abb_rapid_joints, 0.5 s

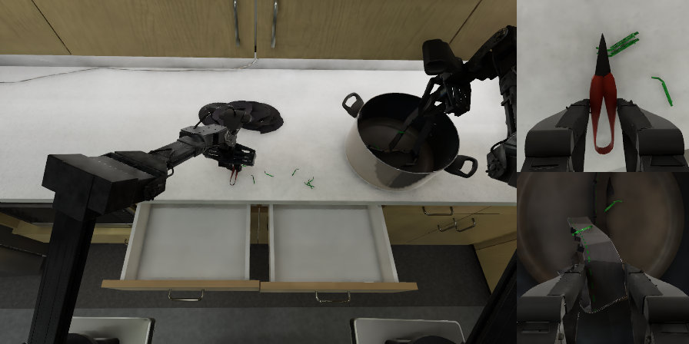R joints -17 48 -49 -168 -86 80, 560 -436 252, 13 16 -98, 98 -17 10, 28. L joints -25 53 -16 -6 42 -5, 490 64 43, 11 -14 -98, -24 -96 11, 20. Camera 97 -4 766, 46 -1 -89, 1 -100 1
T_ROB_R: MoveAbsJ [-17.3,48.2,-49.1,-167.9,-85.8,79.8], vmax, fine, tool0;
T_ROB_R: g_MoveTo 28.4;
T_ROB_L: MoveAbsJ [-24.8,53.1,-16.2,-5.6,42.1,-5.1], vmax, fine, tool0;
T_ROB_L: g_MoveTo 20.2;

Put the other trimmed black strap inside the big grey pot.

T_ROB_R: MoveAbsJ [-17.4,56.3,-50.4,-168.0,-82.1,78.4], vmax, fine, tool0;
T_ROB_R: g_MoveTo 14.7;
T_ROB_L: MoveAbsJ [-28.3,56.9,-25.3,-2.1,41.4,-5.0], vmax, fine, tool0;
T_ROB_L: g_MoveTo 17.6;
